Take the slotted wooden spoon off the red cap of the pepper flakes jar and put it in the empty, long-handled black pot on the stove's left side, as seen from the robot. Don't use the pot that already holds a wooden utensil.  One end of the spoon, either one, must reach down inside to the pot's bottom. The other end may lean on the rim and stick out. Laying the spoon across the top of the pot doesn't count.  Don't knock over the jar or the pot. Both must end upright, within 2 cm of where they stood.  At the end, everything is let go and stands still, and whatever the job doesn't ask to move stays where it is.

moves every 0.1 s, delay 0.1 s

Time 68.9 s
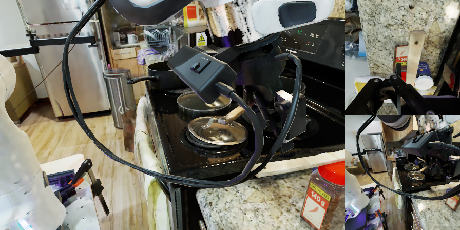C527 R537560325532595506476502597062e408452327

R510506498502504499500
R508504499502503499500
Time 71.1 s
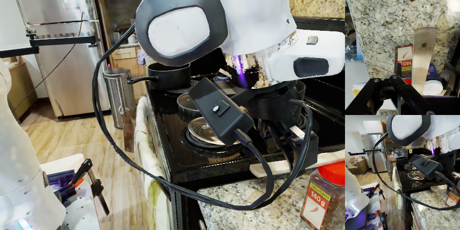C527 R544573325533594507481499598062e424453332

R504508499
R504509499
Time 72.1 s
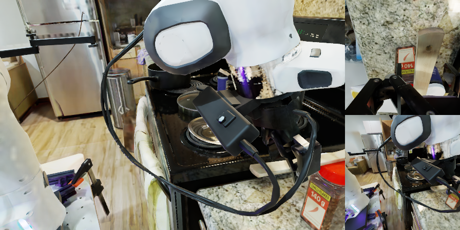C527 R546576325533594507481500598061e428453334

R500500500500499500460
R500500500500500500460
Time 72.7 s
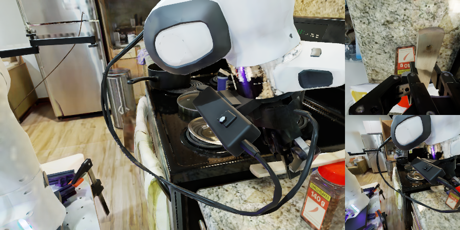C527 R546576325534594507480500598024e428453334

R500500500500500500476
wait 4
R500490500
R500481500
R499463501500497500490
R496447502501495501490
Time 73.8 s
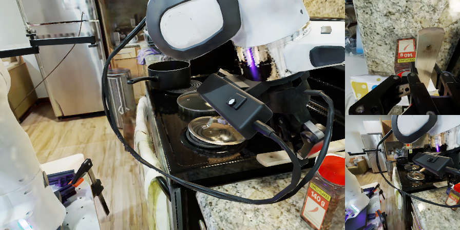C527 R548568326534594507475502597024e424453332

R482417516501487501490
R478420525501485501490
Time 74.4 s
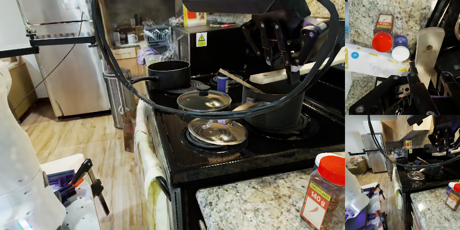C527 R544537340533593518455499589024e405453324

R470484541497488502490
R476491527497492501490
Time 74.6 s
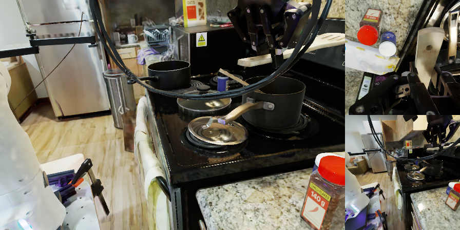C527 R541533348531593520449499586024e402453323

R476494527497492501490
R474496530497492501490
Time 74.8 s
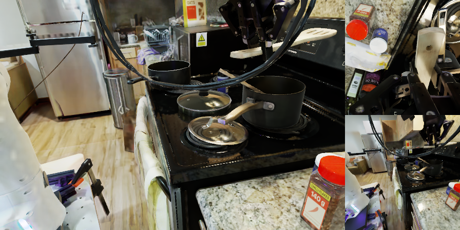C527 R539531353530593521445499583024e401453323

R471496536497490501490
R474497528498492501490
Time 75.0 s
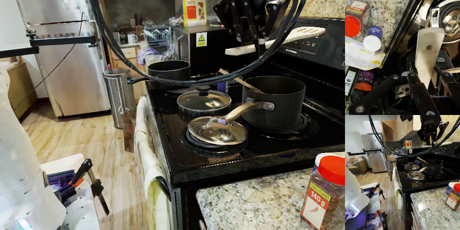C527 R537531358529593522441499581024e401453323

R473497528498492501490
R473498530498492501490
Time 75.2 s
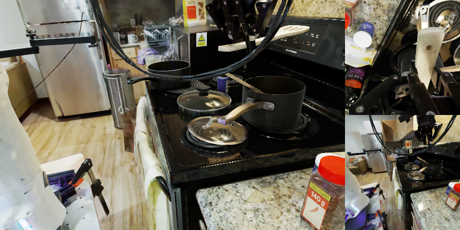C527 R534530364528593523437500578024e400454322

R471498536498491501490
R474498529498493501490
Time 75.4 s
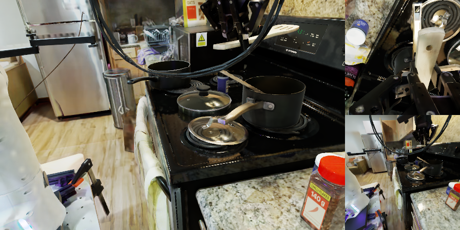C527 R532530369527593524434500575024e399454322

R474499530499493502490
R473499531499493502490
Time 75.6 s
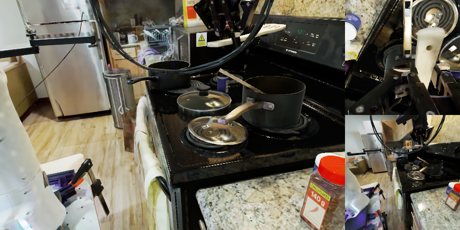C527 R530530375527593525430501572024e399454322

R471499537499492502490
R475499530499493502490
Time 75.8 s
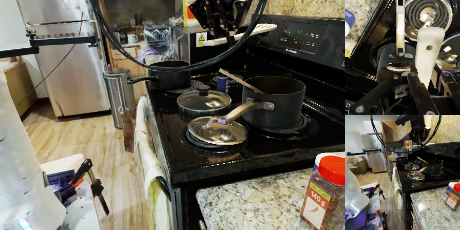C527 R528530380525593525427501569024e399454322

R475500531500493502490
R474501532500493502490
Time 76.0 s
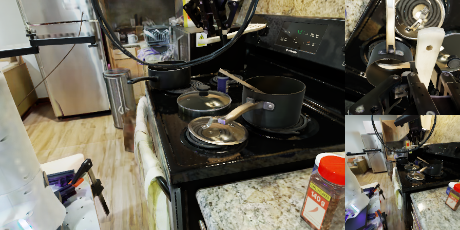C527 R525530386524593526424501565024e400454322

R473502537500492502490
R477502529499493501490
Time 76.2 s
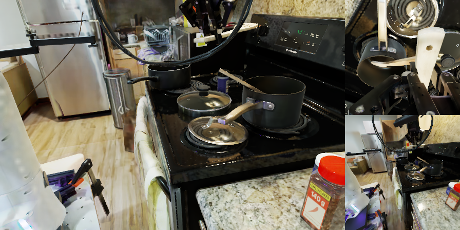C527 R523530391523593528422501562024e400454322

R478502530499493501490
R478503532499492501490
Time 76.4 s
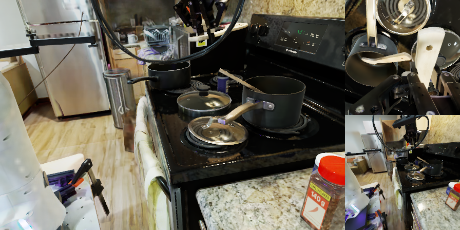C527 R520529397522593529419501559024e400454322

R477504538499491501490
R482504530499493501490
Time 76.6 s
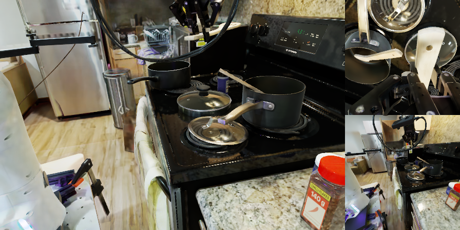C527 R517529402520593530417501555024e401454322

R484504531499493501490
R485504534499492501490
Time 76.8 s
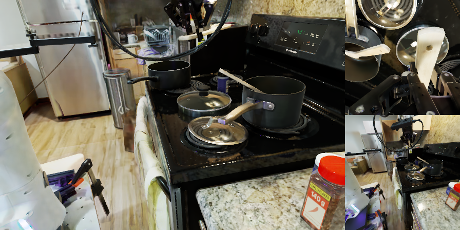C527 R513530407518594530414500552024e402453322

R485503540499491500490
R489502533499493500490
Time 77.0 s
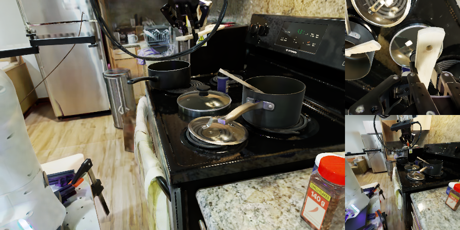C527 R511531412517594531412500548024e403453323

R490502535499493500490
R490502537498492500490
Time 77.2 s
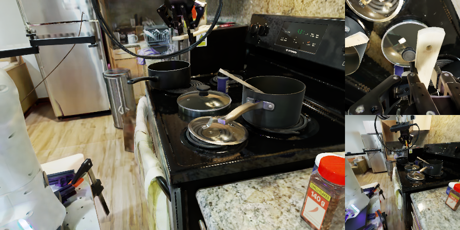C527 R508531418515594531410500544024e404453325

R488502542498491500490
R491502534498493500490
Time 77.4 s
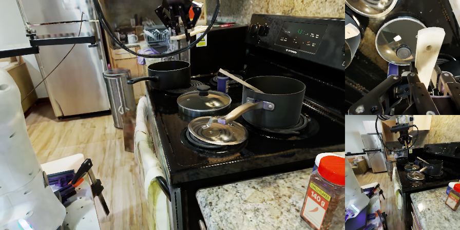C527 R506531423514594531408500540024e406452326

R490502536498493500490
R489502537498492500490
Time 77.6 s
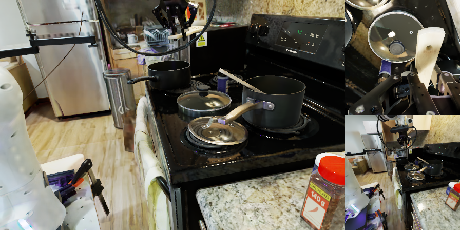C527 R504532428512594531407500536024e407452329

R487502542497491500490
R490502534498493501490
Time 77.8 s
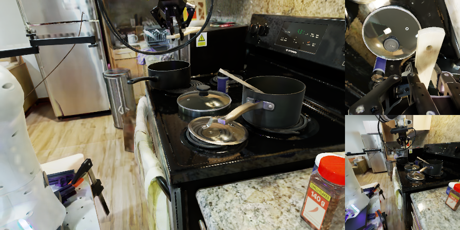C527 R502532434511594531405501532024e409452331

R489503536497493501490
R489504537497492501490
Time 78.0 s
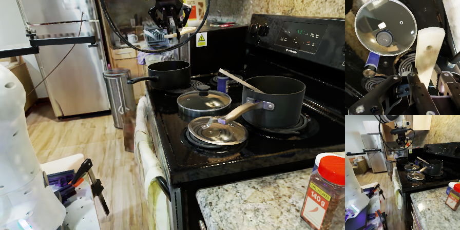C527 R500532439510595531404501528024e411451334

R486503542497491501490
R488503533497493502490
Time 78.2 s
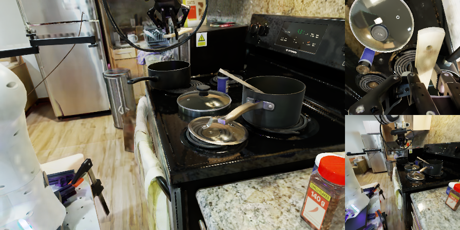C527 R498533445509595531403502524024e413451337

R487503534497492502490
R486503535496491502490
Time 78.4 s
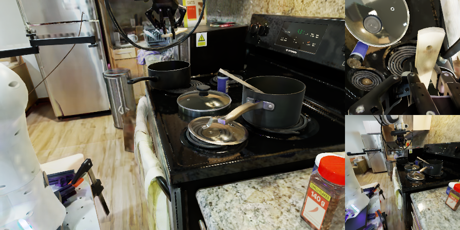C527 R496533451508595531402502520024e414451340

R484503538496491502490
R486503532496492502490
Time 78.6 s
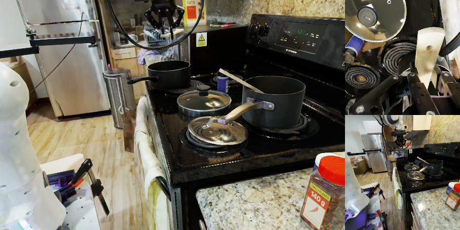C527 R494534456507595530401502516024e416452343

R488503529497493503490
R490503524497494503490
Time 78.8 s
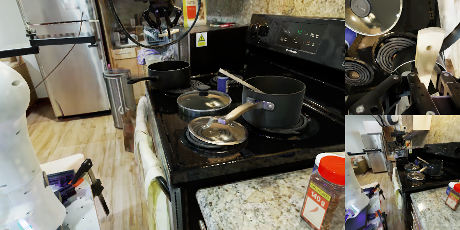C527 R491534462506595530401502512024e418452346

R491502521497495502490
R492501518497496502490
